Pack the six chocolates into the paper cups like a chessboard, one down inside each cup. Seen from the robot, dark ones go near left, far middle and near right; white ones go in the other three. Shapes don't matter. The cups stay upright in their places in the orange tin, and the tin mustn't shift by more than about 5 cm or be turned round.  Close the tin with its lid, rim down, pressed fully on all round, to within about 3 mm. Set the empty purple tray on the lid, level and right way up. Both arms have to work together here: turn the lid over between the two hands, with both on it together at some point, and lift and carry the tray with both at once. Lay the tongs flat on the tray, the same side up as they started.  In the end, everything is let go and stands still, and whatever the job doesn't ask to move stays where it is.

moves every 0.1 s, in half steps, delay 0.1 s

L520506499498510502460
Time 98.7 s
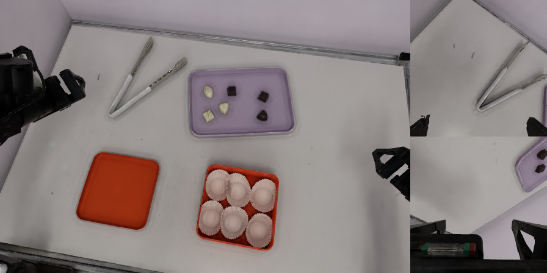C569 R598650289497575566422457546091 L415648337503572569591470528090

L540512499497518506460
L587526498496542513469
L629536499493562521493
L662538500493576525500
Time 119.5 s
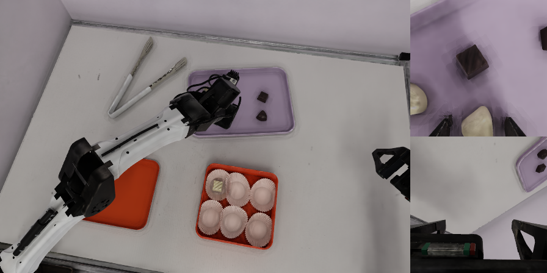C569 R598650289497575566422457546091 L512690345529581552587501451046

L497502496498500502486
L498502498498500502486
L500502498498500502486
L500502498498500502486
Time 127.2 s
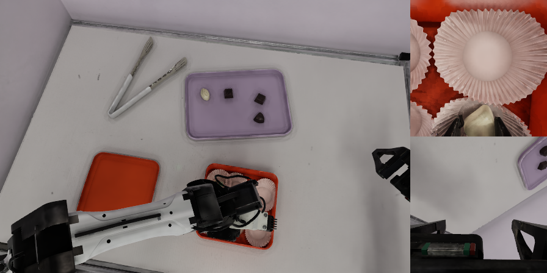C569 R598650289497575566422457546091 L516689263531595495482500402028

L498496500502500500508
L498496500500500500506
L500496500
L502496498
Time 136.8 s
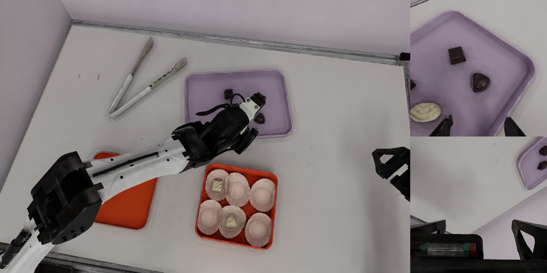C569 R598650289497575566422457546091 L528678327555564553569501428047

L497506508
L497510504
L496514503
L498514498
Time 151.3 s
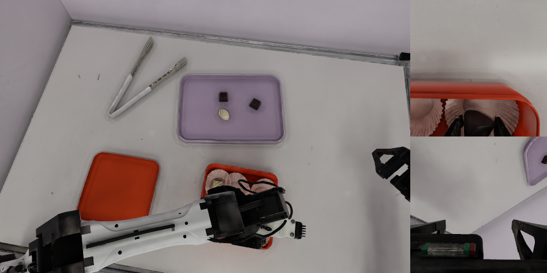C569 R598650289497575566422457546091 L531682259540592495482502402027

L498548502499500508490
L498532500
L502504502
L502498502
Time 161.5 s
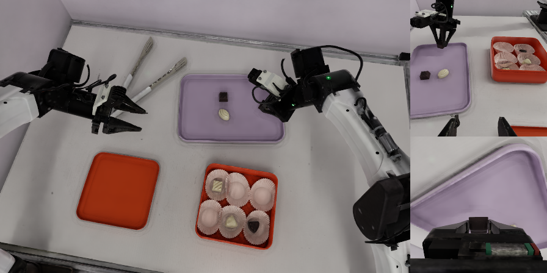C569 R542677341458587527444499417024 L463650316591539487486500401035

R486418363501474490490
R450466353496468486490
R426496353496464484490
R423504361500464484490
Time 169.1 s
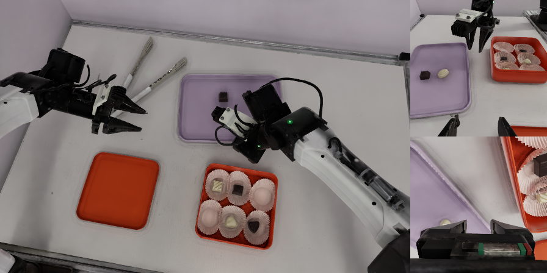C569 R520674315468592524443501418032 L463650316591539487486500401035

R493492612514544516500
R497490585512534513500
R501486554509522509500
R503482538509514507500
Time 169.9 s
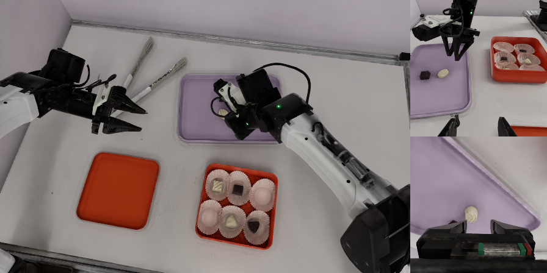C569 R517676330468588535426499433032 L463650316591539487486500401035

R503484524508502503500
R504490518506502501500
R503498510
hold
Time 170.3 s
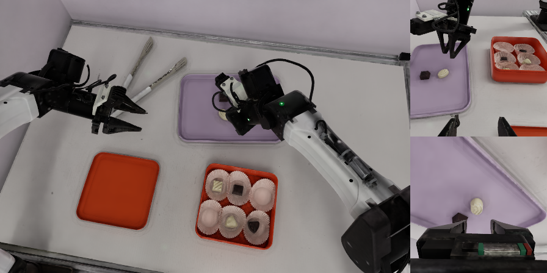C569 R518674333467586538425501434032 L463650316591539487486500401035

hold
hold
hold
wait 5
R492514503500500500518
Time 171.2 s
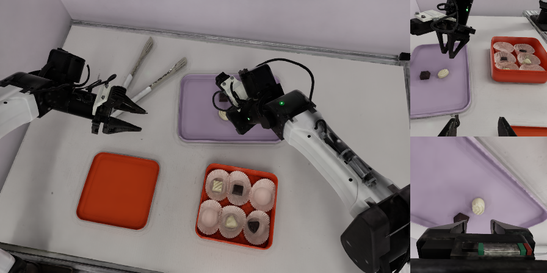C569 R518674333468586539424501435032 L463650316591539487486500401035

R487528510500502500518
R480548519500502500512
R475564524498504500500
R475564524
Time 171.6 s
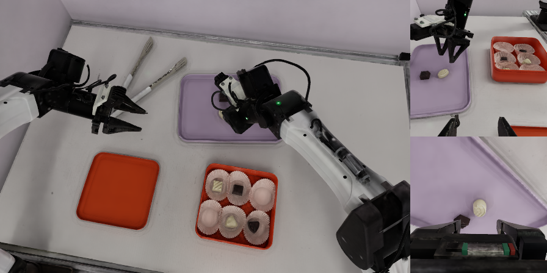C569 R517680336468587539424501435049 L463650316591539487486500401035

R475556522
R476536515
R478522513
R483512508
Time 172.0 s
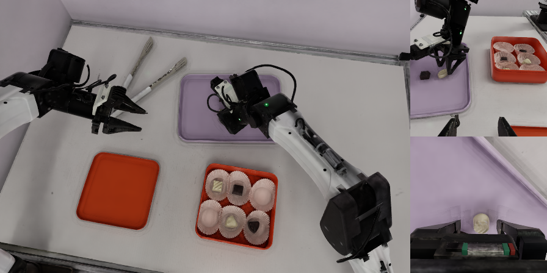C569 R515688339469587538423501436049 L463650316591539487486500401035

R487508506
R490508503
R490508501
R492508499
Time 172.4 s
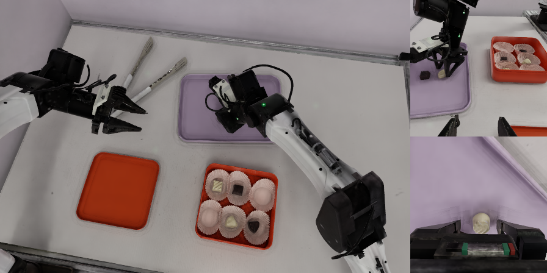C569 R514689340469587539423501436049 L463650316591539487486500401035

R492506499
R492504499
R492502499
R492502497
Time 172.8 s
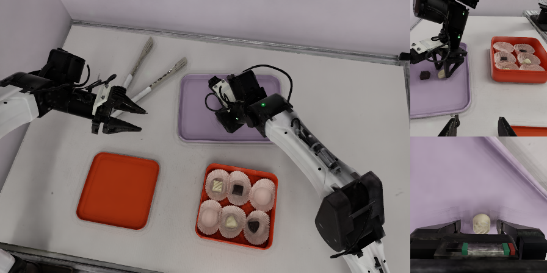C569 R513690340469587539423501436049 L463650316591539487486500401035

R494504497
R494502497
hold
hold
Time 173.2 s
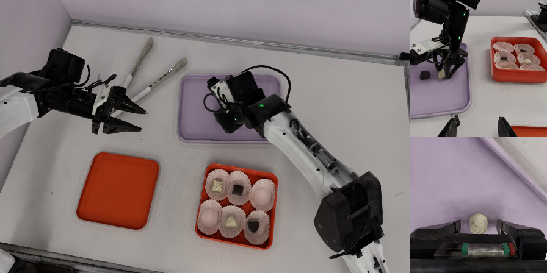C569 R512690340468587539423501436049 L463650316591539487486500401035

hold
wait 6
R502502500500500500493
R502502500500500500493
R502502500500500500486
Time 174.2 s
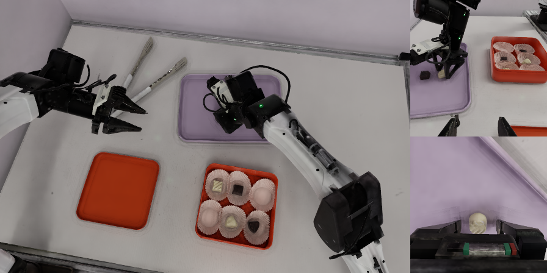C569 R512690340468586539423501436045 L463650316591539487486500401035

R502504498500500500486
R501504496500500500486
R501504496500500500486
R501500496498500500486
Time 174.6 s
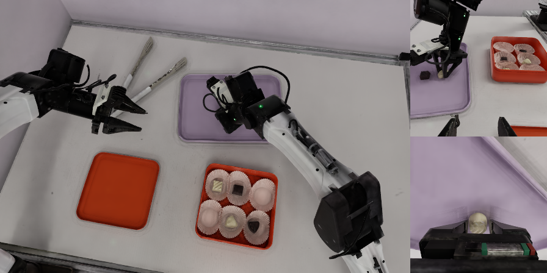C569 R512690340468586540423501436026 L463650316591539487486500401035

R505500493498500498487
R505500491496500497487
R505502491496500497493
R505500491496500499493
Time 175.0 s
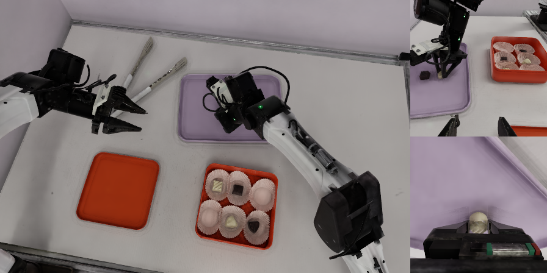C569 R511690341467585540423501436023 L463650316591539487486500401035

R505500493496500499493
R505500491
R503500492
R503500492
R505482491
R505464491
R513426480
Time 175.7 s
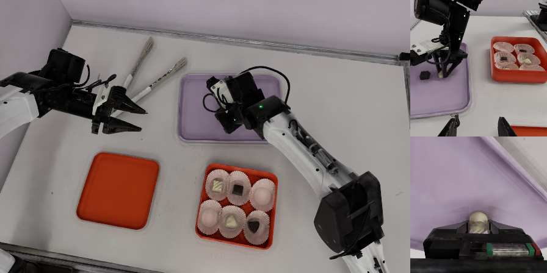C569 R512690340468586539423500436023 L463650316591539487486500401035

R522388471
R536350455506498501490
R543318448513496504490
R547330427512482498490
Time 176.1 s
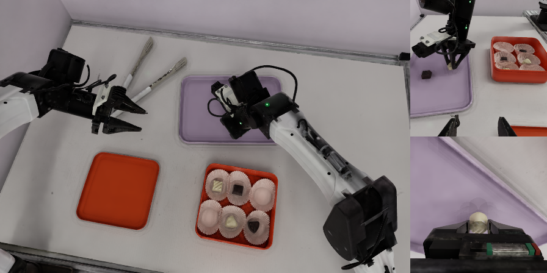C569 R517683330472591531423498436023 L463650316591539487486500401035

R548362409507468491490
R547428385497450476490
R545484367487436465490
R537516354483428460490
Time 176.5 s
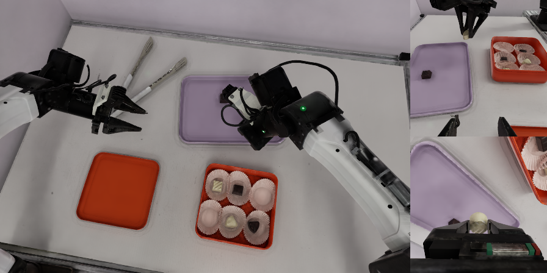C569 R527663311476594524434503425023 L463650316591539487486500401035

R532522348480422458490
R524510364485426464490
R523498384490432469490
R518492423495448478490
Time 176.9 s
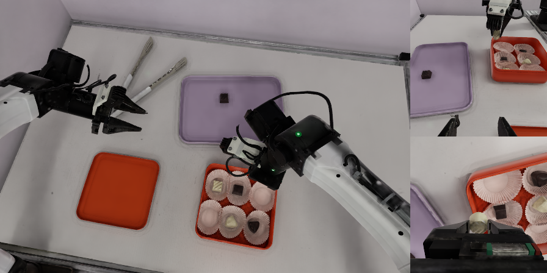C569 R532668286492600502465499406023 L463650316591539487486500401035

R513492450500462486490
R504492483503476494490
R500492500506486499490
R494490513508492503490
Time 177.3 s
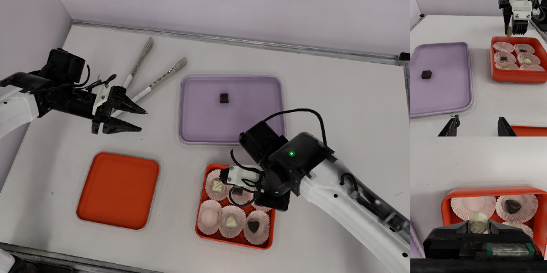C569 R534669278501600497479497402023 L463650316591539487486500401035

R492490515509494505490
R490490515509494507490
R490490515509496507490
R490490513507496507490
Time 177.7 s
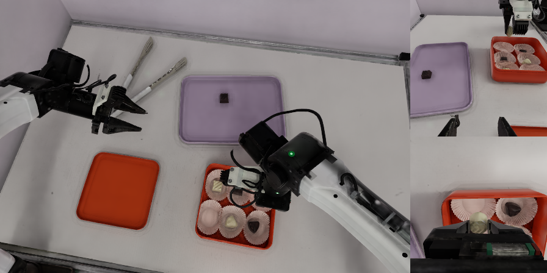C569 R535669278501600497480498402023 L463650316591539487486500401035

R490490513507498507490
R491494511507500505490
R493498511
R495500507
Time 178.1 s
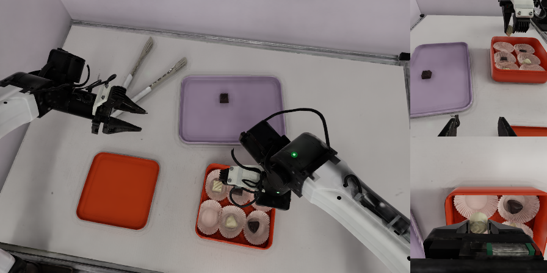C569 R533667280499600501482500402023 L463650316591539487486500401035

hold
hold
hold
hold
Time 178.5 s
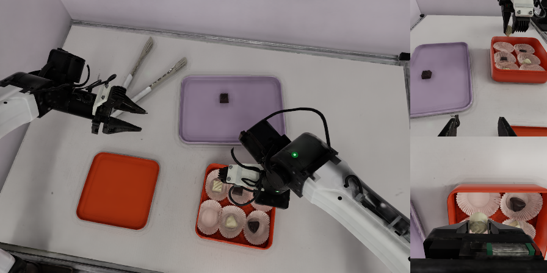C569 R533667280498600502482501402023 L463650316591539487486500401035

R502522498
R502542500
R502568500
R501582504
R497580508
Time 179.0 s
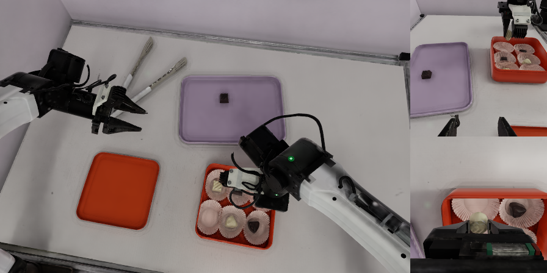C569 R534674279499600500482500402023 L463650316591539487486500401035

R494578513
R492564515
R494560513
R499550508
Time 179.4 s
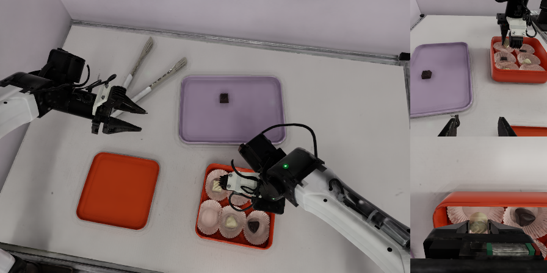C569 R534681279497600502482502402023 L463650316591539487486500401035

R501542504
R502534502
R504532501494500497490
R506530499493500495490
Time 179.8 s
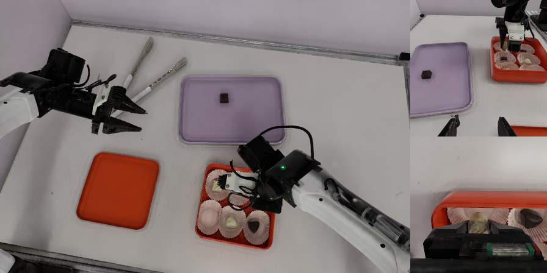C569 R533683280496600504482503402023 L463650316591539487486500401035

R506530497493500495490
R506526499493500495490
R506526499493500495490
R506522499496500497490
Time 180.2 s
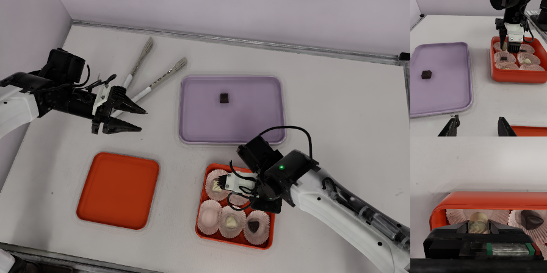C569 R533685280498600502482502402023 L463650316591539487486500401035

R504512501
R501500504
R501496504
R500496502
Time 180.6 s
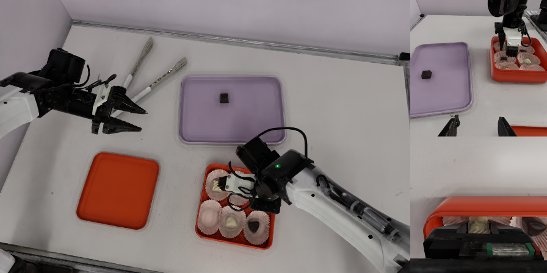C569 R534687280499600501481500402023 L463650316591539487486500401035

R500496502
hold
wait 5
R498496500500500500514
R498496500500500500508
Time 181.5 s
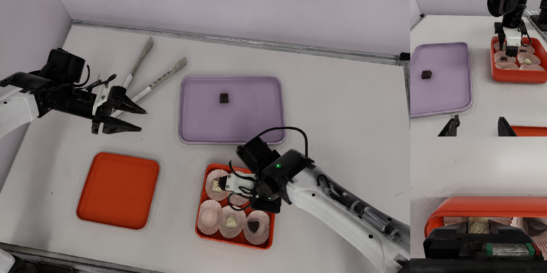C569 R534687280499600501482501402023 L463650316591539487486500401035

R498498500500500500506
hold
hold
hold
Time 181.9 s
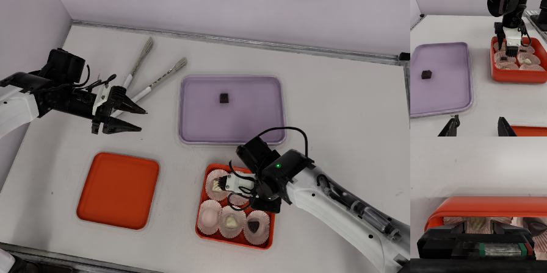C569 R534687280499600501482501402031 L463650316591539487486500401035

hold
R500478500
R500458500
R500412498
R503374496
R498364516507514507500
R494370533512528513500
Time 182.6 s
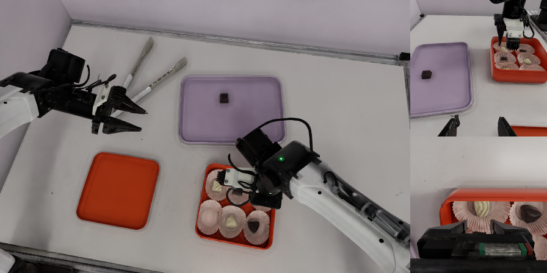C569 R532677282497600503482502402031 L463650316591539487486500401035

R487430566519554520500
R478486594524574527500
R467524617529586534500
R452538642538592541500
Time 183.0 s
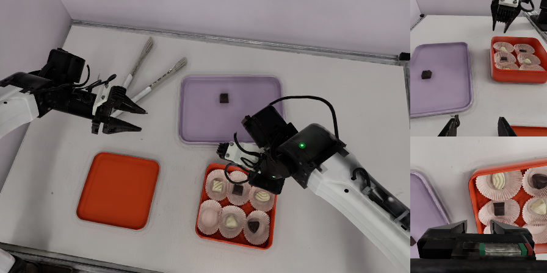C569 R529663294488598518456511411031 L463650316591539487486500401035

R448552654540596543500
R447556661542598545500
R447552664545600546500
R448540668549602548500
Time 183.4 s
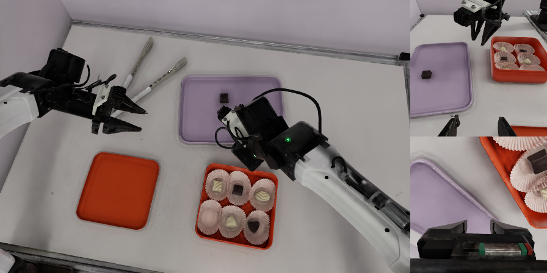C569 R523670311484591538425514435031 L463650316591539487486500401035

R447522662551596548500
R446504655553588545500
R457494619544570539500
R467490587536554529500
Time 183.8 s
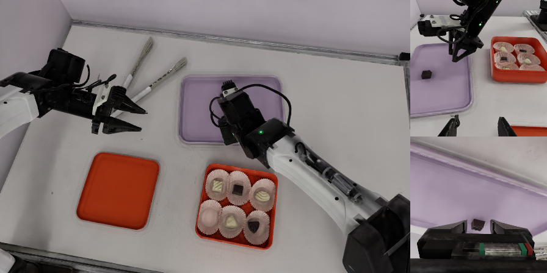C569 R518678332491580559404509474031 L463650316591539487486500401035

R480490549525534521500
R488490532518522514500
R491492519513514510500
R490496515511510507500
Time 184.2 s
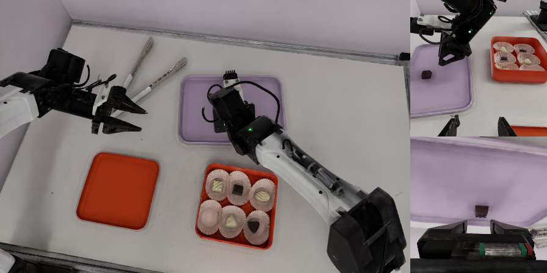C569 R516677339495574568400502491031 L463650316591539487486500401035

R490498513509508505500
R488498514509506505500
R487500512506504503500
R491502507
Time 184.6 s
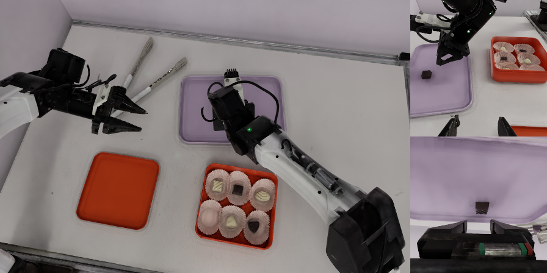C569 R515676340496572570400501493031 L463650316591539487486500401035

R496502503
hold
hold
hold
